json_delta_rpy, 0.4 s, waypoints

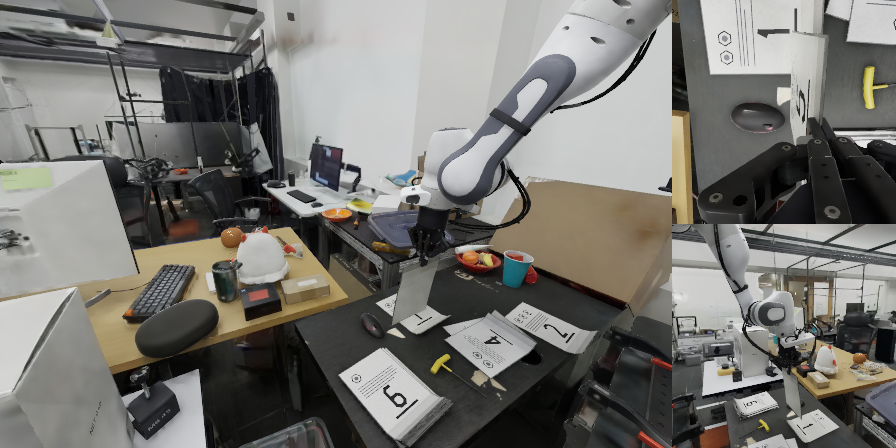R 590 -14 252, 8 0 -100, -99 14 -8, 3. Camera 241 588 615, 72 -60 -36, -64 -77 0

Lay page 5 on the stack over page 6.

{"arm": {"position": {"x": -8.1, "y": 162.7, "z": -1.1}, "rotation": {"roll": -0.7, "pitch": -0.2, "yaw": 3.7}, "grip": 0.00}}
